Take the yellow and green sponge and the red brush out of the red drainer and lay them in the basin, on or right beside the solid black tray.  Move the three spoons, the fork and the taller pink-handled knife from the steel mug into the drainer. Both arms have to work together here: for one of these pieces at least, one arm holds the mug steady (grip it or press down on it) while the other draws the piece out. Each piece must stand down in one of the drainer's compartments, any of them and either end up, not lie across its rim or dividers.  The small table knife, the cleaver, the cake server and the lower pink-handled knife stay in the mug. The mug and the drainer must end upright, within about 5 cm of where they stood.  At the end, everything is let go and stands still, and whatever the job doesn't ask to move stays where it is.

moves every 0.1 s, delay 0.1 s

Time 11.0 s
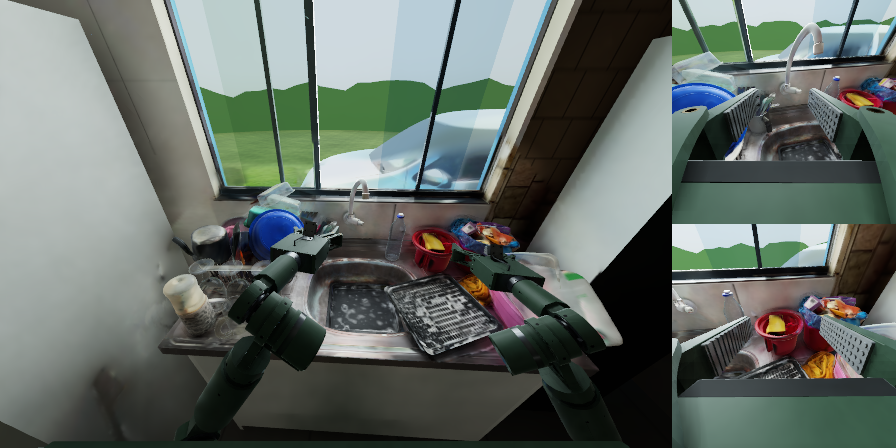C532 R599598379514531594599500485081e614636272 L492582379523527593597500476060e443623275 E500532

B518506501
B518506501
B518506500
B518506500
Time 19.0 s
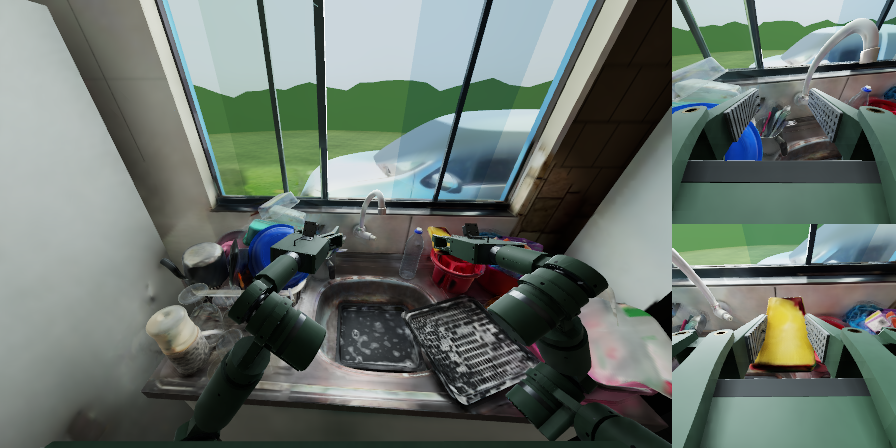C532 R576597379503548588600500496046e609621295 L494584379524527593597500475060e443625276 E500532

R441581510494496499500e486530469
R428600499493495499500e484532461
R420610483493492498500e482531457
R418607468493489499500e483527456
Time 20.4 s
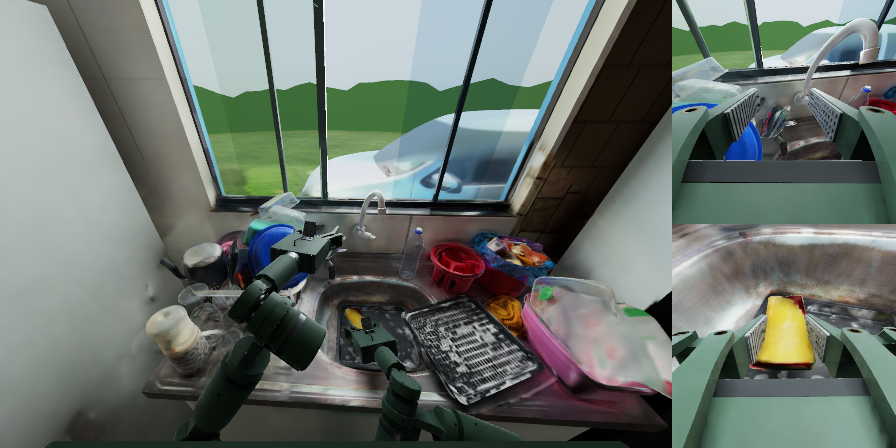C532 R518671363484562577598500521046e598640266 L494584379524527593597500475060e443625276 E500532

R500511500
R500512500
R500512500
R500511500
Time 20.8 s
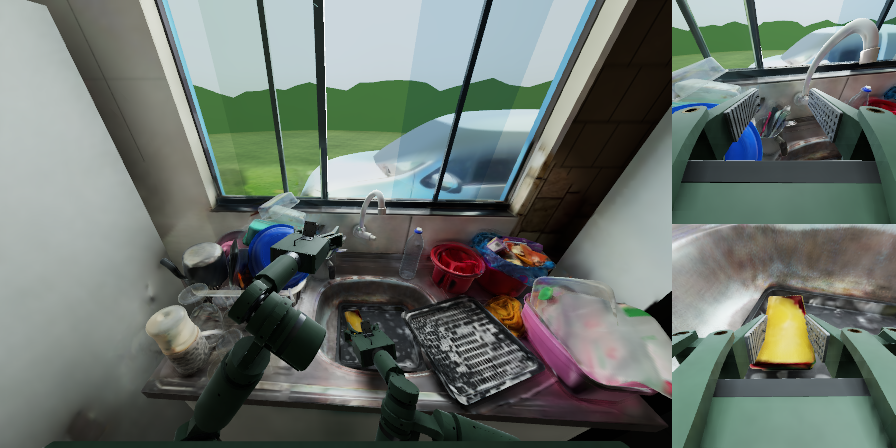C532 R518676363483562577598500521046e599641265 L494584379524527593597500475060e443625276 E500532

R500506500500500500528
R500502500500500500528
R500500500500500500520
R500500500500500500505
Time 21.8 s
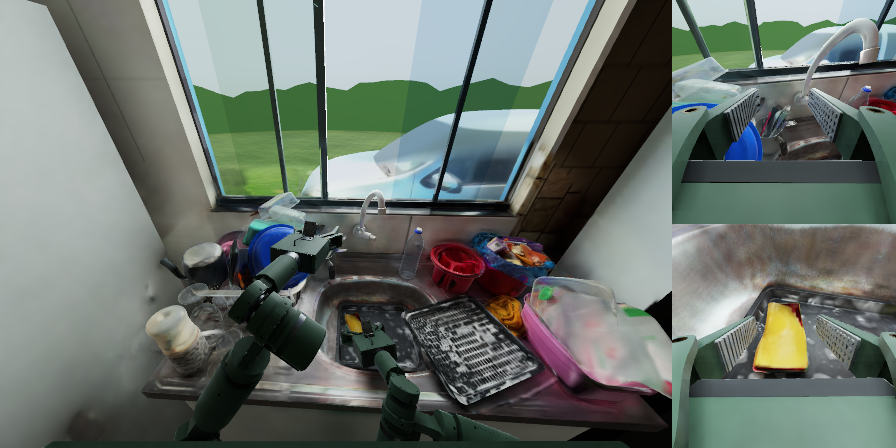C532 R519671363484562577598500520073e598641265 L494584379524527593597500475060e443625276 E500532

R524460502503512507495
R526462501503513508495
R528461502503513508489
R528461502503513508489
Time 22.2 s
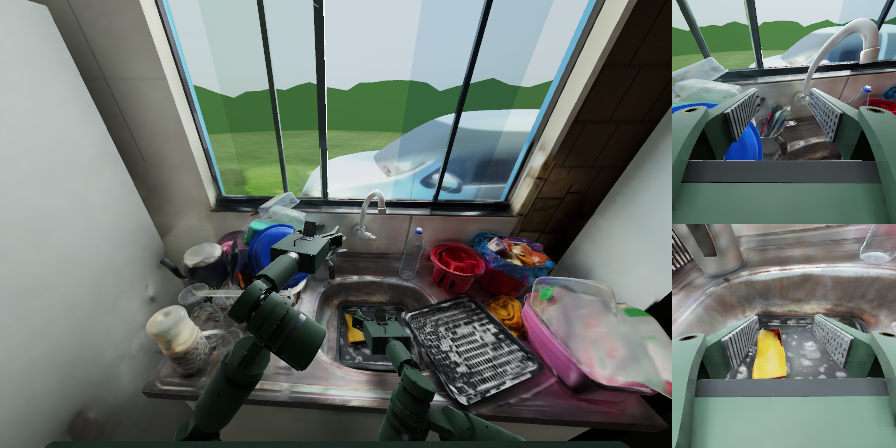C532 R530656363492557582600509503066e596641265 L494584379524527593597500475060e443625276 E500532

R528461502503513508489
R528461502503512508489
R529461502503512508489
R529460502503513508489
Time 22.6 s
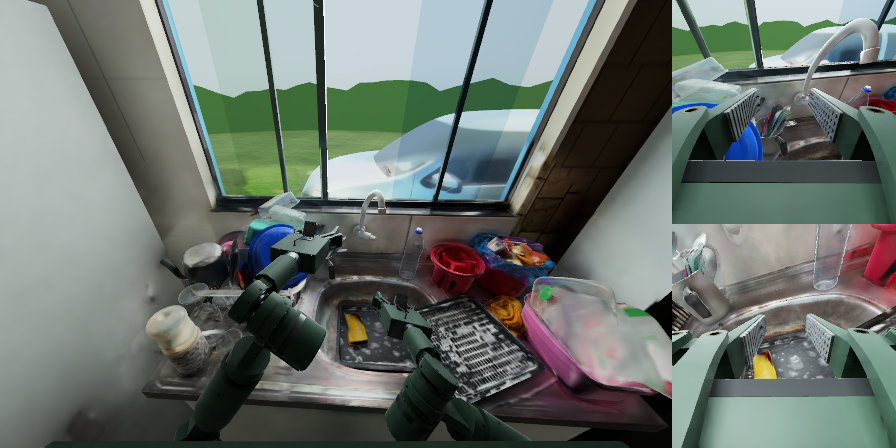C532 R545636364504553585596523482043e591640267 L494584379524527593597500475060e443625276 E500532

R529459502503514508489
R529459502503513508489
R529460502503513508489
R515478502502507505492
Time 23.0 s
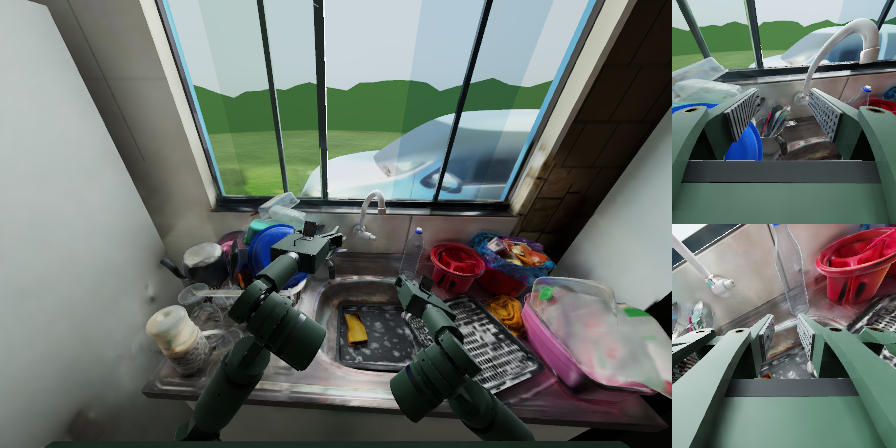C532 R557621365514551585588533465030e586637271 L494584379524527593597500475060e443625276 E500532

R501494501501500501495
hold
hold
hold
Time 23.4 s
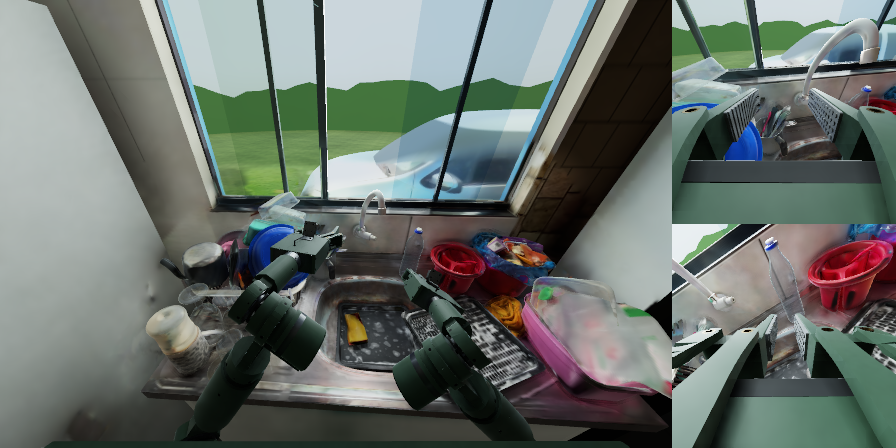C532 R559617365516550585585536463022e583635274 L494584379524527593597500475060e443625276 E500532

R502500502500502501500e499499501
R510500508500506503500e499497505
R520498515501511505500e500495510
R530497520502516508500e501493514
R538497523502519511500e501491517
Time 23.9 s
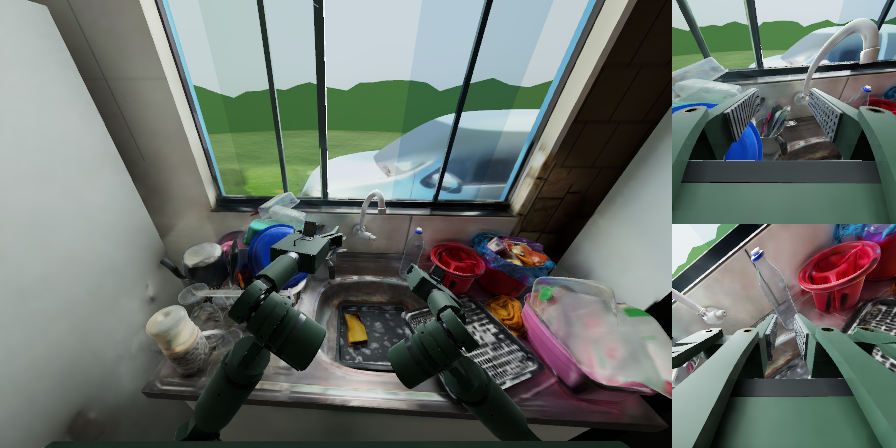C532 R568617371525551582575544450022e583632278 L494584379524527593597500475060e443625276 E500532

R543497525503522512500e500488520
R547497525504526514500e499485522
R550498523504528515500e498483523
R550500520504528516500e499482523
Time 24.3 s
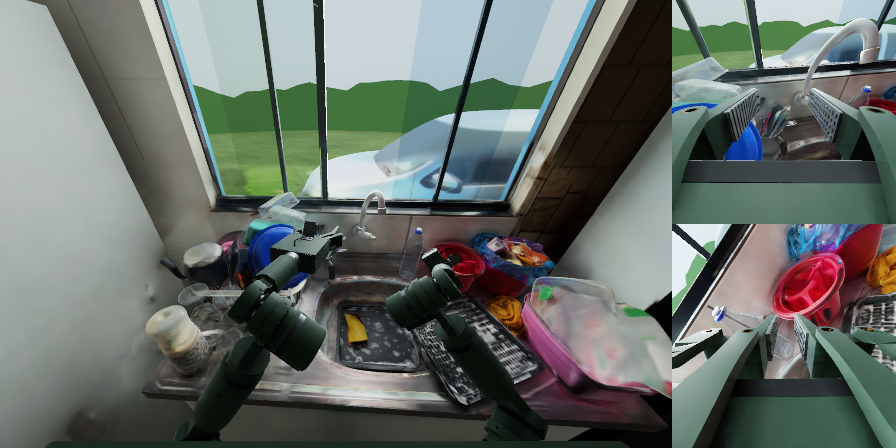C532 R589616382545554571539560430022e583626287 L494584379524527593597500475060e443625276 E500532

R547501517505527517500e499480523
R544503514505527516500e499480522
R538505510505527516500e498478521
R532505507505525515500e498478519
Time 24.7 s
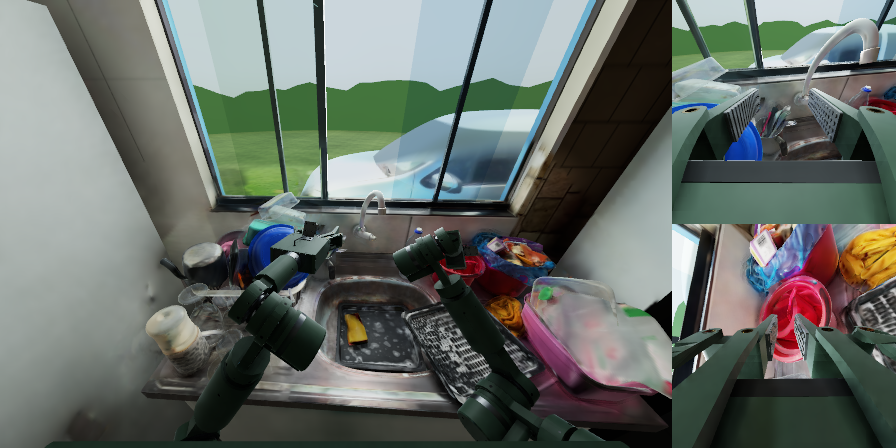C532 R608618388556563553490569429022e582618296 L494584379524527593597500475060e443625276 E500532

R526506505504523514500e498479517
R519507504503520512500e498481515
R513507502503516510500e498484511
R509506501503513508500e498487509
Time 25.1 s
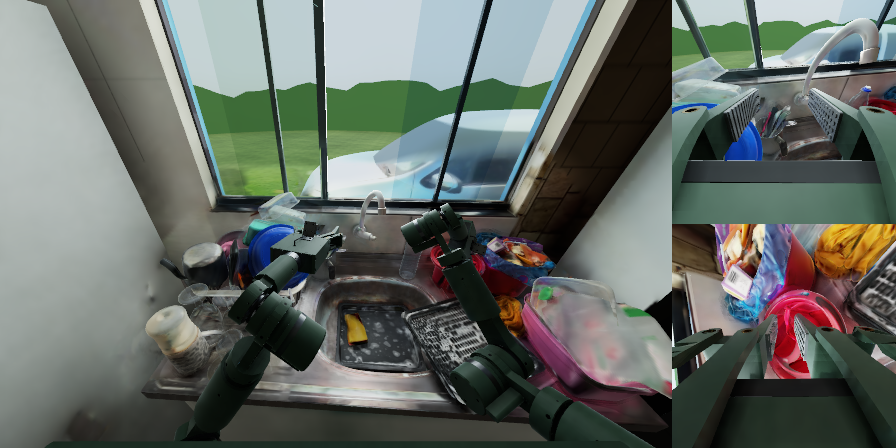C532 R617622390558572539456568441022e582610303 L494584379524527593597500475060e443625276 E500532

R506505501501510506500e499489507
R502502500500505503500e499493504
R500500500e500498501
hold
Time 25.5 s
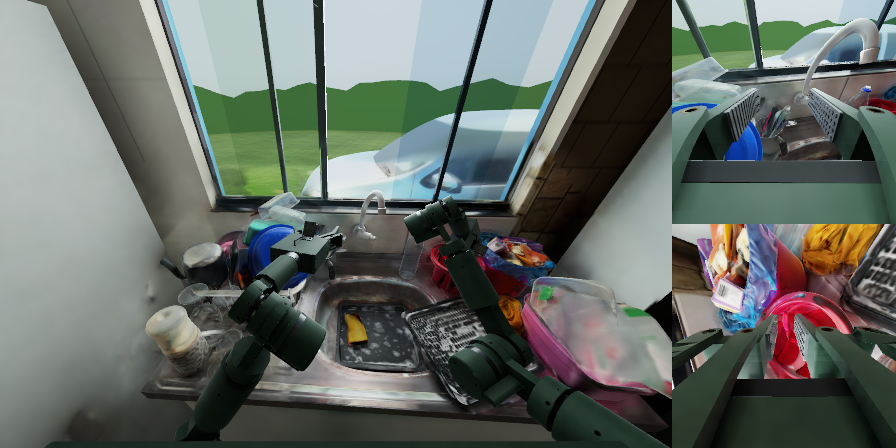C532 R619623390557574534447566446022e581607305 L494584379524527593597500475060e443625276 E500532

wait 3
R503503502
R506507504
R506508504
R506508504
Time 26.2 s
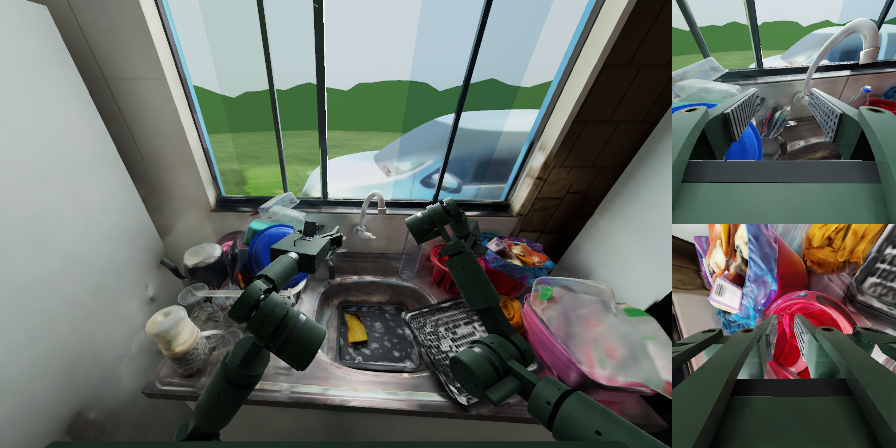C532 R620625391557574534447566446022e582607305 L494584379524527593597500475060e443625276 E500532

R507509504
R507509504
R506509504
R506509504
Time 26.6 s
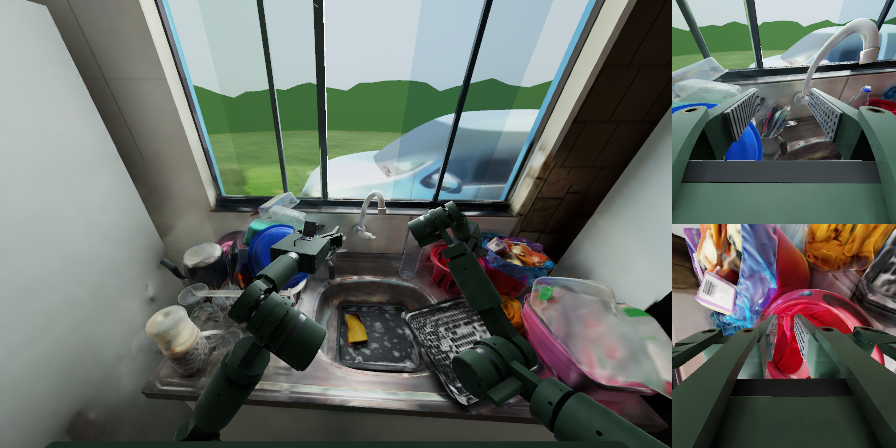C532 R623629393557574534447566446022e584608304 L494584379524527593597500475060e443625276 E500532

R504505502501500501495
R501501500501500501495
R500500500500500500495
R500500500500500500492
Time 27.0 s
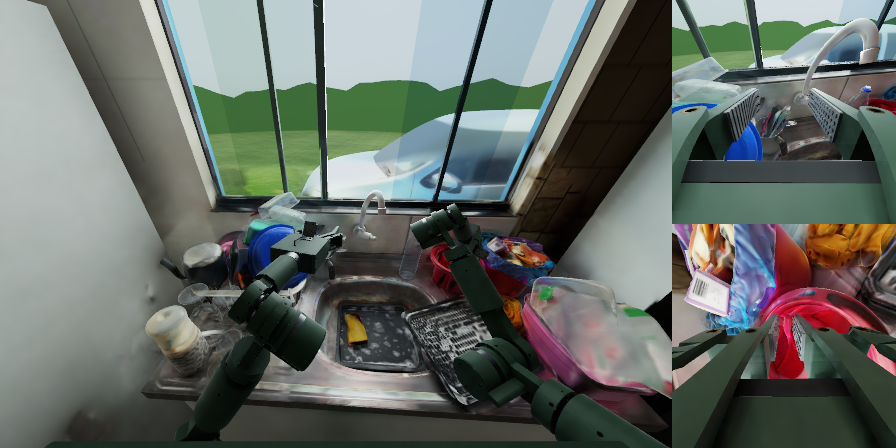C532 R624630394557574535447566447017e585609304 L494584379524527593597500475060e443625276 E500532

R500500500500500500495
R500500500500500500493
R500500500500500500495
R500500500500500500495
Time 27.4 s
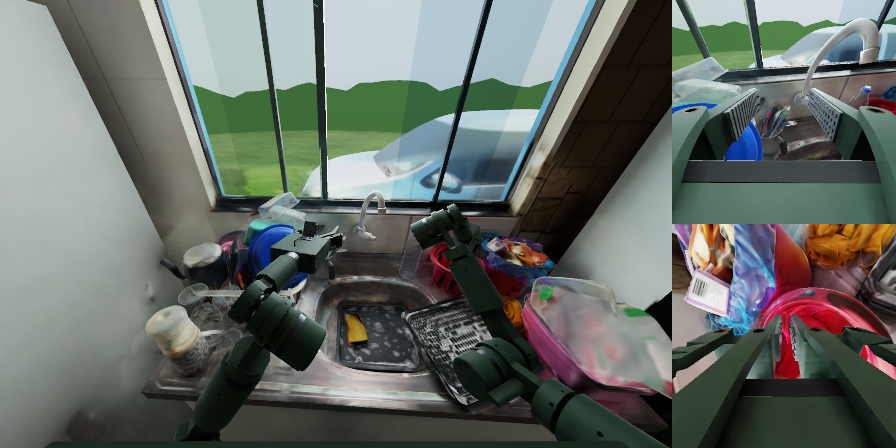C532 R624630394557574535447566447009e585609304 L494584379524527593597500475060e443625276 E500532

R500500500500500500495
R500500500500500500505
hold
R501489496
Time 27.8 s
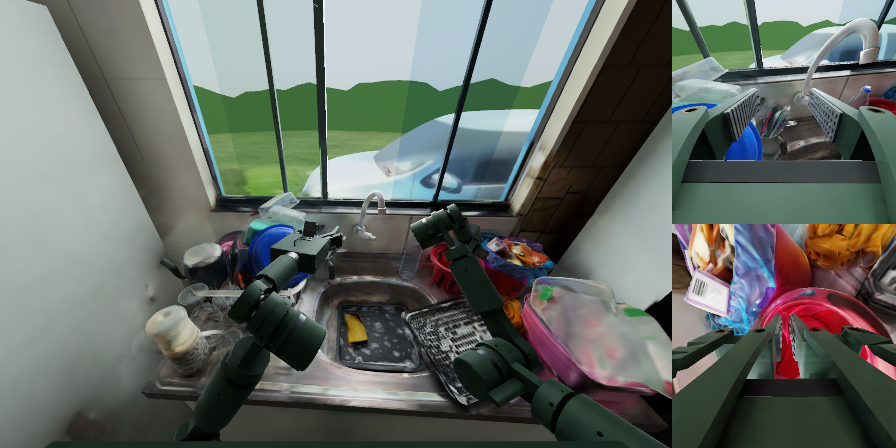C532 R624630394557574535447566447009e585609304 L494584379524527593597500475060e443625276 E500532

R502478492
R502471491501500499500
R501467490502500498500
R500462487506499496500
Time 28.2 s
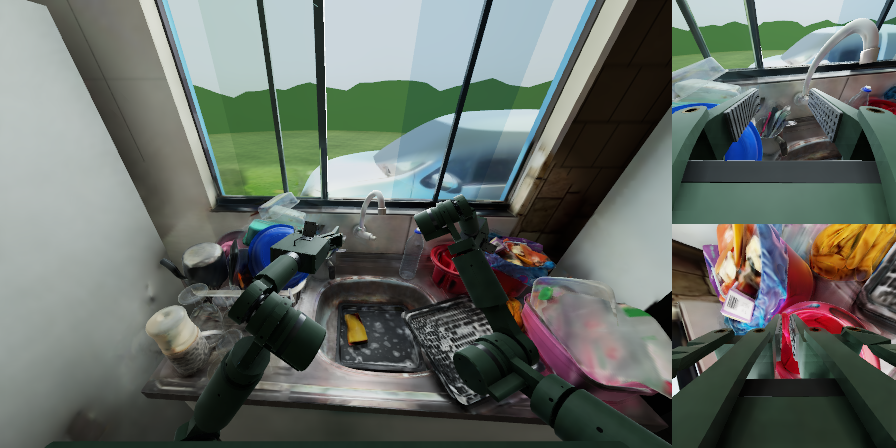C532 R625618389558573535447567448009e585607305 L494584379524527593597500475060e443625276 E500532

R500459485508498495500e504505498
R496463484509497496500e504506497
R494463483511497497500
R489468481513496499500
